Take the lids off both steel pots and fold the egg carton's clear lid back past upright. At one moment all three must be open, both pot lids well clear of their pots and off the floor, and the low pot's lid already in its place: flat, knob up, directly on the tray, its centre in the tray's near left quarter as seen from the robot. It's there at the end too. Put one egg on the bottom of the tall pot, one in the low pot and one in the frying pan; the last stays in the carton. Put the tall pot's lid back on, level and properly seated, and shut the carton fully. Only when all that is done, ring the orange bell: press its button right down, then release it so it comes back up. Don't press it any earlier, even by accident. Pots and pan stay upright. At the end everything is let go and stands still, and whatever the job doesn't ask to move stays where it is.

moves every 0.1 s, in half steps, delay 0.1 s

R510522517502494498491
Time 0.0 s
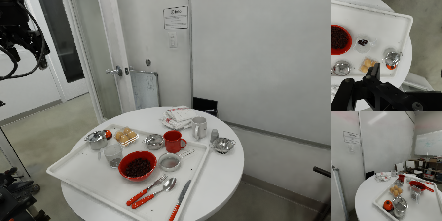C527 R400523375482595523406476525084e358455254

R522544535503488496491
R530564550505482495494
R525556542503484496500
R527558544502482498492
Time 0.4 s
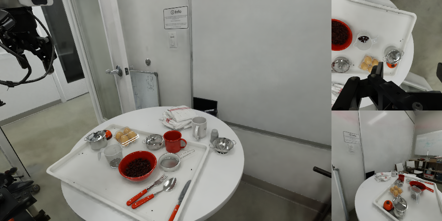C527 R403530380483596524404478520076e361453258

R530558548504480497492
R535562557506478497492
R527548544506482499500
R526550548506482499492
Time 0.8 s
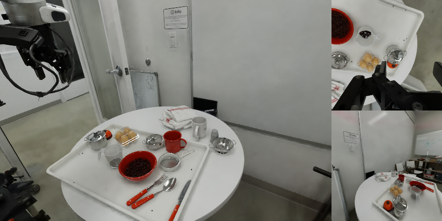C527 R406538385483596524403480512067e365450265

R527552554506480499492
R530556562508478497494
R525542552506484499500
R527546556506484499491
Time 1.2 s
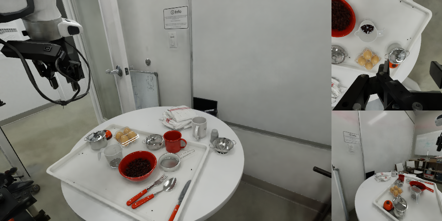C527 R411548392483596524402482502059e370448275

R530550560506482499491
R536556567506478499494
R529544554504484499500
R533548559504482499492
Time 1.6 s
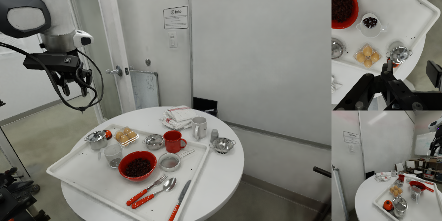C527 R414556398482595524402484494050e374447285

R534552563506482497492
R537558569508478497492
R531544557506484497500
R533550559506484497492
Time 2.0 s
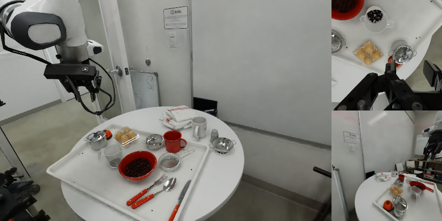C527 R418564404482595525402485485042e378448297

R534552563506482497492
R538560567509478495494
R533546557506484497500
R535552559506484497491
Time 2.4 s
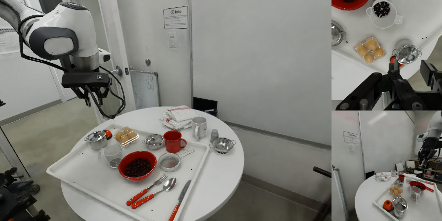C527 R421572410482595526403487478034e381450307

R536554563507482495491
R541560570509478495492
R533548557506484497500
R537552559506484497492
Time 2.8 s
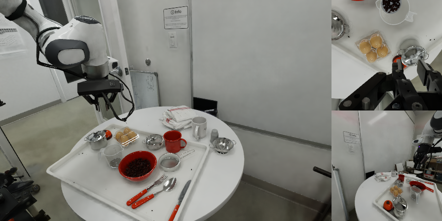C527 R425580416481595526405490470025e383454317

R538556563507482495491
R543562570509480495493
R535548559508484497500
R534554561508484497492
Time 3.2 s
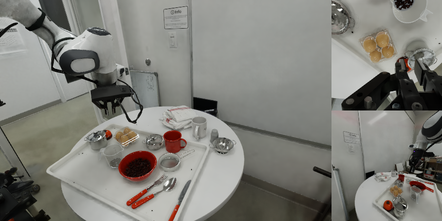C527 R430590423481595526408493461016e387460328

R536556565509482495492
R537558569509480495491
R532548561508484497500
R531544557508486497491
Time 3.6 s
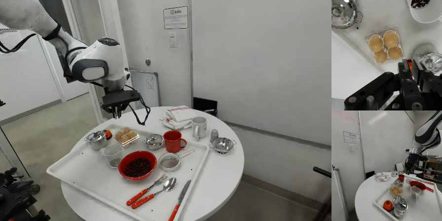C527 R434598430481595526412495453008e391467336

R529538552508488499491
R526532550508488499492
R522526545508490499500
R519522541508492499500
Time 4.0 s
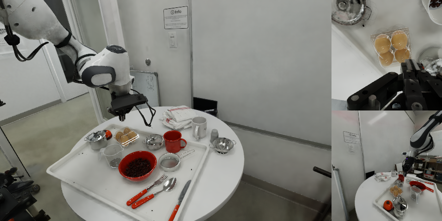C527 R437604434481595526414497448000e393472341

R515516536508492499500
R514512532508494501500
R514510530508494501500
R514510528506494501500
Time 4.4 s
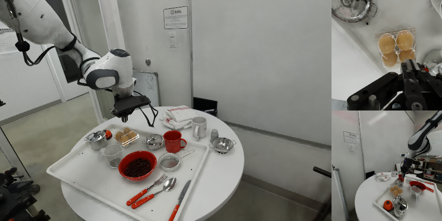C527 R438607437481595526416498446000e395476344

R512510528506494501500
R509506525506496501500
R507504521506496501500
R506500519506496501500
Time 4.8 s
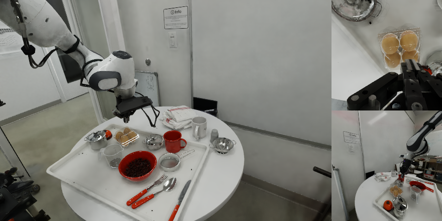C527 R439608438481595526417499445000e396478345

R506496517506498501500
R506494515
R504494515
R504496513
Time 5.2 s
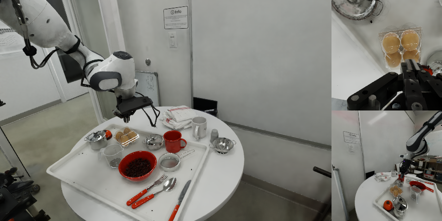C527 R440608439481594527417499444000e396478345

R503500508
R501502504
hold
hold
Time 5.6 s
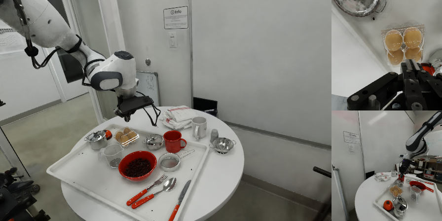C527 R440608440480594529417500444000e397478345

hold
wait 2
R505526495509500507500
R508556489520500515500
R510560485520500515500
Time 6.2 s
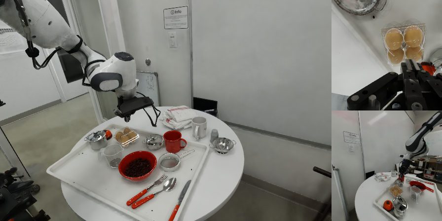C527 R440610441478592533417500444000e400480345

R517576476522502515500
R515580478526502518500
R506562485522500513500
R508568489524500515500
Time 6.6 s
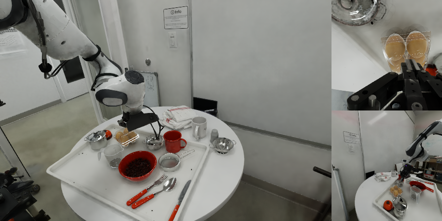C527 R442622437470584545416500445000e410486344

R507570495524500515500
R504554501521500513500
R504556503513498508500
R499550506507498505500
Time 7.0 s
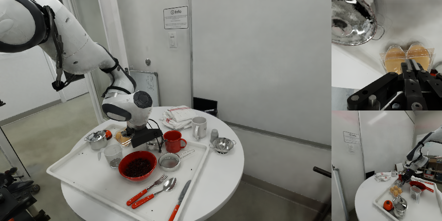C527 R444631435466578553416500446000e418493342

R492536511
R490532513
R492530511
R495530507
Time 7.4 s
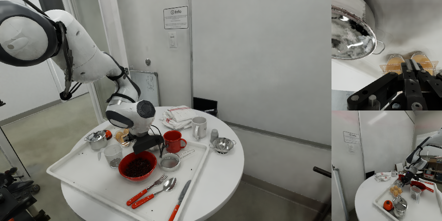C527 R444637436465576554416500446000e421498343

R496528503
R496522503
R493514507
R491508511
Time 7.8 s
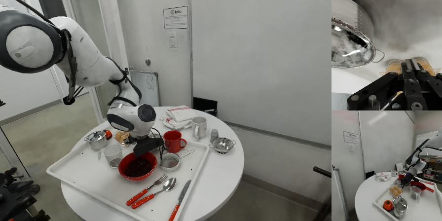C527 R443640437464576554416499445000e422501344

R486504514
R484502516
R487504510
R491504507
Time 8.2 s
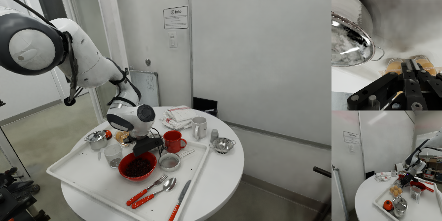C527 R442640438464576555416500445000e422502344

R494506503
R496506501
R496506499
R496506499
R496504499
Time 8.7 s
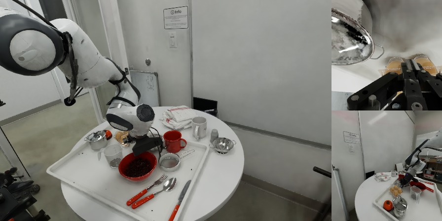C527 R441640439464576555416500445000e421502345

R496504499
hold
hold
R502500498
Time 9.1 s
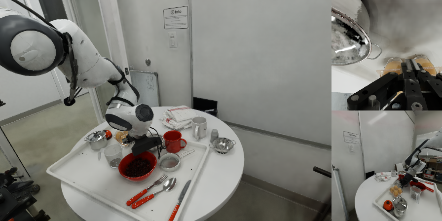C527 R441641439464576554417500445000e421502345

R504500499
hold
hold
hold
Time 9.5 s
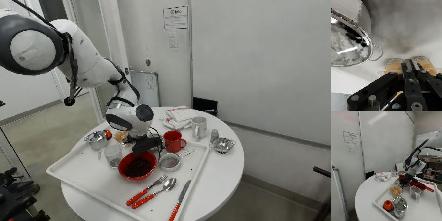C527 R441641439465576554416500445000e421502345

hold
hold
hold
hold
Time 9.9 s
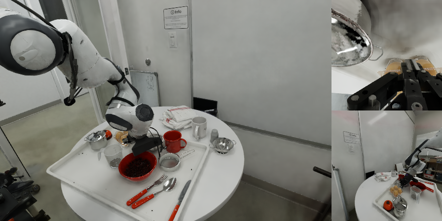C527 R441641439465576554416500445000e421502345

hold
R496488501
R494478503
R491464505
R489452505
R483434506
R475418505
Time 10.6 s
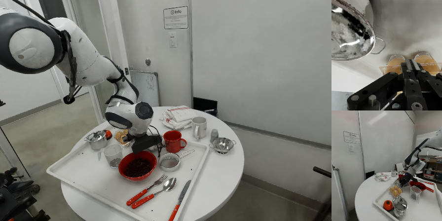C527 R441638441465576555416500446000e420501345

R465412507498494502500
R457410508498492502500
R450418510496490499500
R448428511494488499500
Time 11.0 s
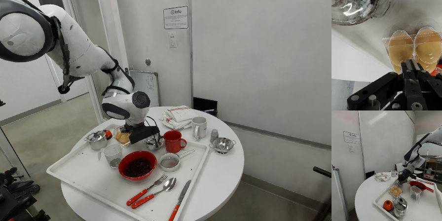C527 R438626448465575556416501445000e416495345

R444438515490488497500
R443446519490488497500
R443456523489488494500
R444462529489488494500
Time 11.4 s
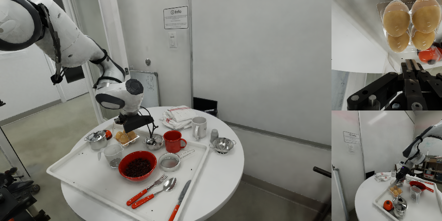C527 R430619454463577552419501442000e410491347

R447470535487488492500
R450478540487490492500
R452486540487490492500
R459494535489492492500
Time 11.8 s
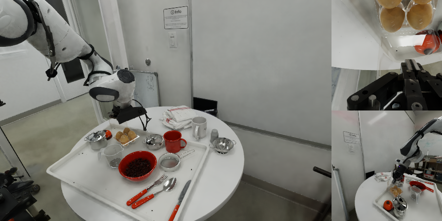C527 R421615461464581547421500438000e404490350

R470502530491492493500
R485508518493494495500
R492514513494494497500
R494514511494494497500
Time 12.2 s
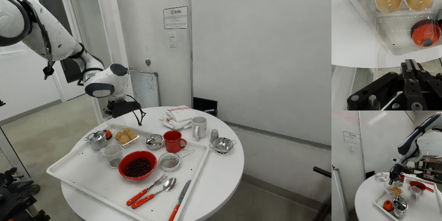C527 R416614466465583543422501437000e399491353

R494514511494494497500
R492512513494496497500
R490512513494496497500
R491512511494496497500
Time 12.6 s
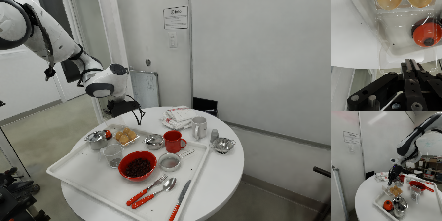C527 R414615468465584542423500436000e398493355

R492512511494494497500
R497510508494494497500
R501508504496496497500
R504506501
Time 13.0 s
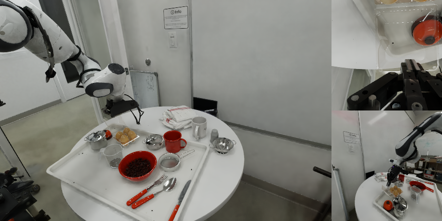C527 R412616470466585540424500435000e397494356

R504506497
R504506497
R504506497
R503504496
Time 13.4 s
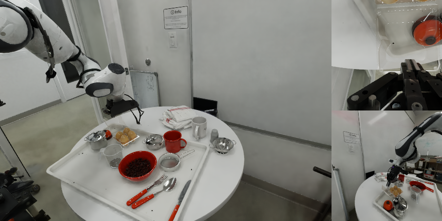C527 R413616470466585540424500435000e397494356

R502504498
hold
hold
hold
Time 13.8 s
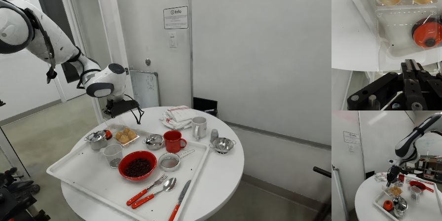C527 R413617469466586539424500434000e397495356

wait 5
R512468483
R528436467
R542412459496504499500
R549396452492508499500
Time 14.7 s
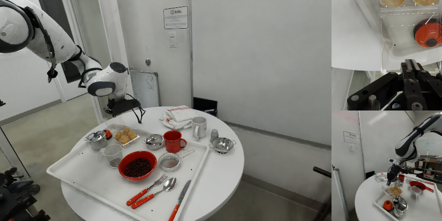C527 R417613469466585540424500435000e398492355

R556420441484520496514
R559448435477528493506
R564480430473534490509
R566500430471536490500
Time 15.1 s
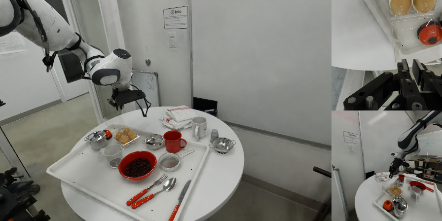C527 R428603463473589536417497444007e398487351

R546504443479528493500
R549504446479528493505
R558502445479530493505
R548498454483524494500
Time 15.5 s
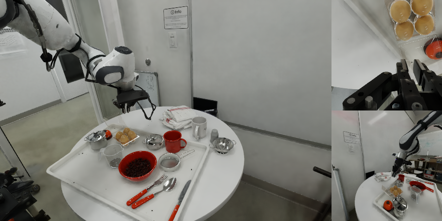C527 R438605456481594529409494459016e396486351

R554500455481526493504
R561502453479530491505
R551500464483524494500
R557502467481526491505
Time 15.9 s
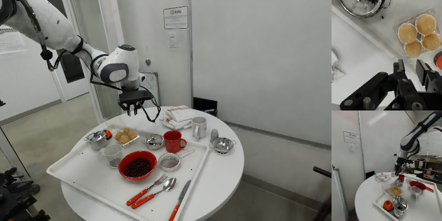C527 R447606449487597521404494472021e396486351

R565506466479530491505
R556506475483524492500
R562510476483526492505
R568512473481530491505
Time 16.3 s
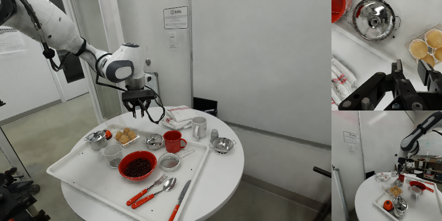C527 R456607443493599513401495485028e396488352

R557508479483524492500
R557516481483526492500
R555522483481526491500
R542520489485522492500
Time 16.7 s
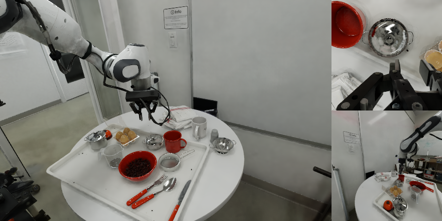C527 R465609438497600504400497500031e398492354

R531532498491512495500
R518536504497506496500
R509538507
R509534507
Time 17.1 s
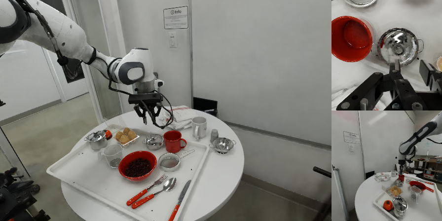C527 R468614436498600499400498505031e399496356

R511528509
R513522512
R513518512
R512516514
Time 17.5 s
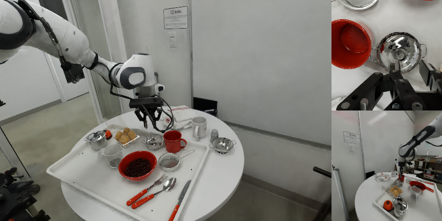C527 R468618436499600498400499505031e399499357

R510516513506502499500
R508514515506502499500
R506510517506502499500
R506506517506502499500
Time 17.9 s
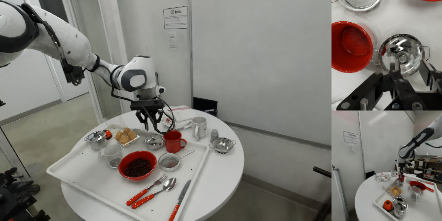C527 R469621435499600497400499505031e400501358

R504502519506502499500
R504500519508500499500
R504498517508500499500
R504498517506500499500
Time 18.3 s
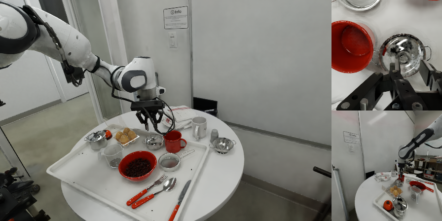C527 R470621436499600498400500505031e400502358

R500500512
R499500510
R499502506
R499502504
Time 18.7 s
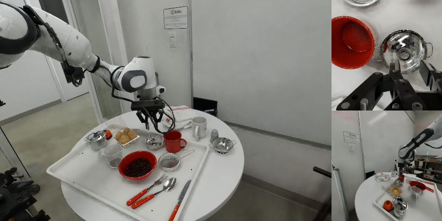C527 R470621437500600499400500505031e400502358

hold
hold
hold
R498522500502500500507
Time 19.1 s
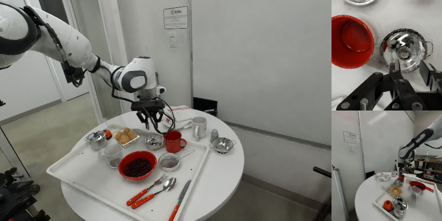C527 R470621437500600500400500506031e400502358

R498538500502500500507
R498544500500498500505
R500546498
R500540500
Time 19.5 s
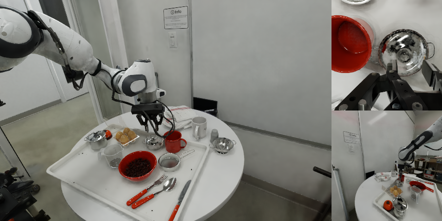C527 R469626437499600500400499506038e401504359

R502532502
R502524502
R502520502
R502518502
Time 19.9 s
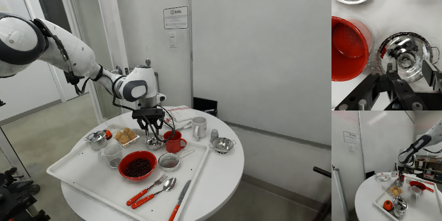C527 R469631437500600500400500506038e401508359

R502518502
R502518502
R502516502
R502510502
